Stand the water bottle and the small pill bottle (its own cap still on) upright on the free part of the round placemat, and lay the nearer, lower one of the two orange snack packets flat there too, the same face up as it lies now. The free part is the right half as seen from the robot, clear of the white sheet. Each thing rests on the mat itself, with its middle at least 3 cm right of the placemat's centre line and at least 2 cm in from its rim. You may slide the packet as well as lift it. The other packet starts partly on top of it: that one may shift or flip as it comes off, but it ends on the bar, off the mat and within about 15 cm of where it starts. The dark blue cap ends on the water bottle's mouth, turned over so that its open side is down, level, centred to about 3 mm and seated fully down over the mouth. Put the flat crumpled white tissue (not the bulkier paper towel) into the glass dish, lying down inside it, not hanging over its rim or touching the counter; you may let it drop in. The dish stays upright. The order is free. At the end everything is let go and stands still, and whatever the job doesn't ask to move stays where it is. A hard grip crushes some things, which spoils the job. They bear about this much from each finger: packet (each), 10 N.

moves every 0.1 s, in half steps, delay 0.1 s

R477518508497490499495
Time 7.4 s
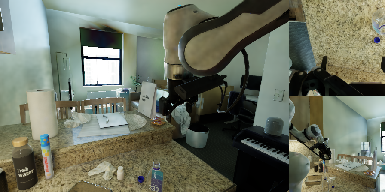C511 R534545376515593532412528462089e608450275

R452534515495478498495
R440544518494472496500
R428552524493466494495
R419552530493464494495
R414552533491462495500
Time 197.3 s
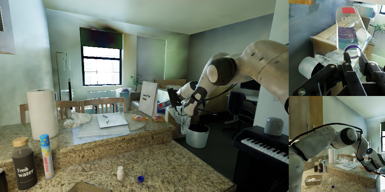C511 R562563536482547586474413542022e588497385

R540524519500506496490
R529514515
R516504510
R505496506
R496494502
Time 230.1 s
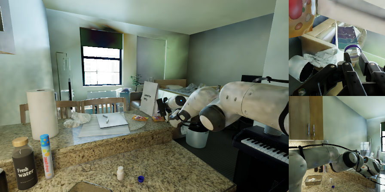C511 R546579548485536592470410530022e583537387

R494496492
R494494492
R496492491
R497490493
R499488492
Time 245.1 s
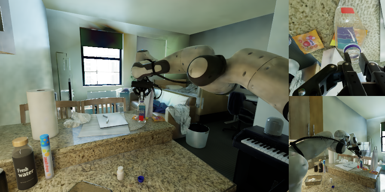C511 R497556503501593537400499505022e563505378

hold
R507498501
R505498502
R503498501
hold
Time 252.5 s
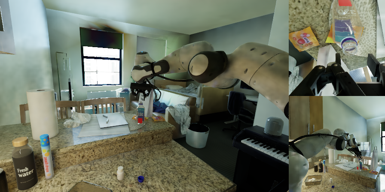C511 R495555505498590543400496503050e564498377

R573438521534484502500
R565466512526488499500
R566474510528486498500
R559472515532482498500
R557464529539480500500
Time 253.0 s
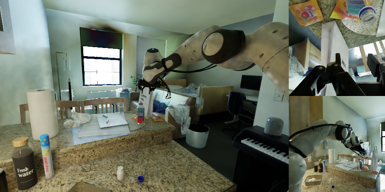C511 R505544512491580559400493494050e574483374

R559464537543478502500
R555466548543478502500
R545472554543476502500
R531478558541478503500
R515484561538478502500
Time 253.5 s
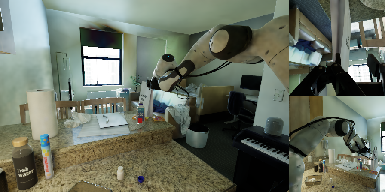C511 R518537522480561577402494480050e581479374

R498496549529484502500
R487498550525486502500
R479496551525486502500
R477494550522486501500
R478494548522488501500
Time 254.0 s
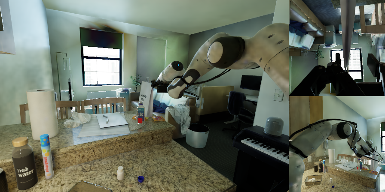C511 R524535529473547584404496471050e582485378

R479496545520490500500
R481496541519490498500
R479498536517490499500
R480496533517490499500
R484498533517490499500
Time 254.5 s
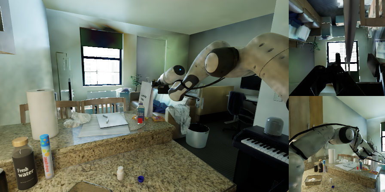C511 R524535534469540586405496468050e583492382

R487498530516492497500
R487500524514492496500
R484500518511494495500
R482500515508494494500
R481498511508494494500
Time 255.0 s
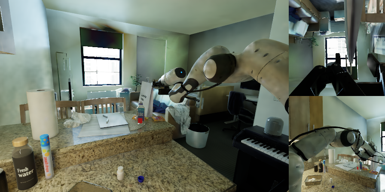C511 R525534537467536587406496466050e583497384

R483500510506494495500
R484496509505496498500
R489488509505498498500
R496480511
R499480507
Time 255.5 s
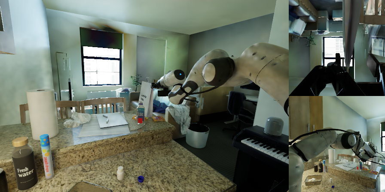C511 R522536538466535587407499464050e583500385

R500486504
R501496502
hold
R501504497
R501504497
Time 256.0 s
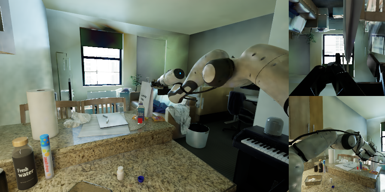C511 R522534539466534588407500464050e583501385

R501504497
R499504498
R498502496
R498502496
hold
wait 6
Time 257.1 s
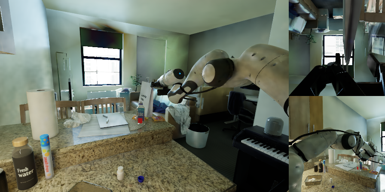C511 R522535538466534588407500464050e583501385

hold
R502498499
R500498509
R497500517
R495500527
R496498535
R499498540
R504498542506500504500
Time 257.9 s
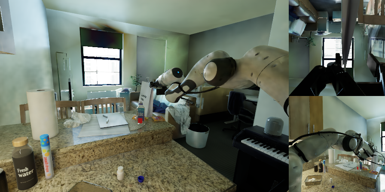C511 R520535539466537587407500463050e584503386

R508498542506500504490
R513498543506502504490
R517498543504504505493
R520496539505506506500
R521496537505506506500
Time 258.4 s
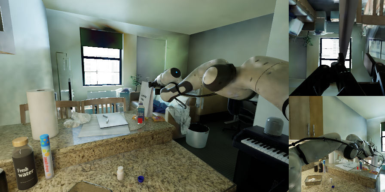C511 R517535543465537586408501461040e584512388

R524498533504506505500
R525498530504506505500
R523498527504506505500
R526500523504506505500
R527500521504506505500
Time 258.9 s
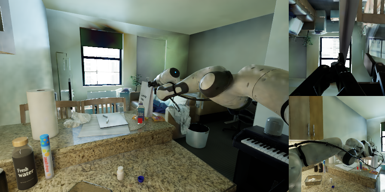C511 R516535545464536586408501461040e581520388

R531502519504506505500
R532502518502506504500
R532502516502506504500
R531494515503506503500
R527482512506504504500
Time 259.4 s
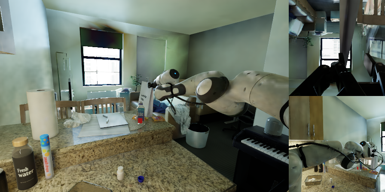C511 R516538546465537586407500462040e578526387

R522472510506504504500
R517468508
R509472505
R501484502
R496496500
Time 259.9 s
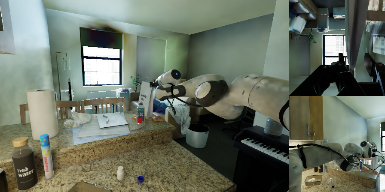C511 R520535548466534588407500464040e577529387

R495504498
R497506499e505490502
R500506500e506490504
R503504501
hold
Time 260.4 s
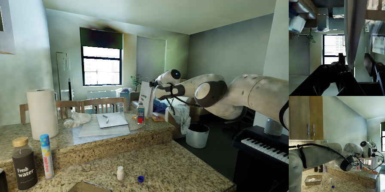C511 R519535548466534588407500464040e576529387

hold
R497496499
R497496499
R497496499
hold
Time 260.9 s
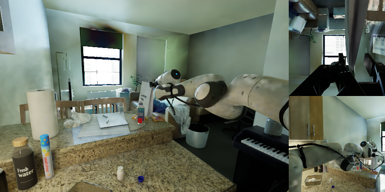C511 R519535548466534588407500464040e577529387

hold
hold
R504500500
hold
Re500502500
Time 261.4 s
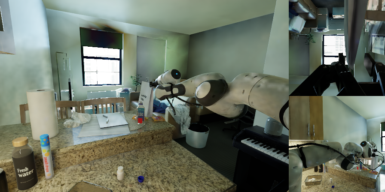C511 R519535548466534588407500464040e578528387

Re495508498
hold
R503508503
R505512502
R505508502e492514497
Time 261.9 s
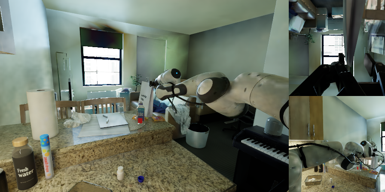C511 R519534547465534587407499463040e578526387

R506502504
R503498503
R501494502
R497496499e495502498
R496498500e497498499
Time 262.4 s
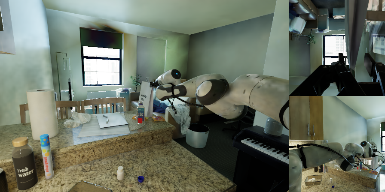C511 R520535548466534588407499464040e577528387

hold
hold
hold
Re505492502
Re508490503
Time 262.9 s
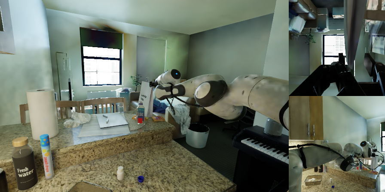C511 R519535548466534588407499464040e577529387

hold
R500494500
R499492498
R497494499
R499500498e505488502
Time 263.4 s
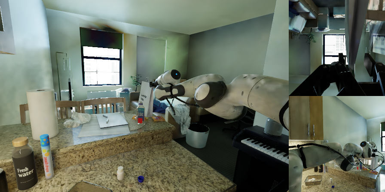C511 R519535548466533588407500464040e577529387

hold
R503506501
R503504501
hold
hold
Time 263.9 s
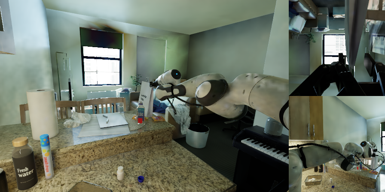C511 R520535548466534588407500464040e578528387

hold
R503504501
R503504501
R503502501
hold
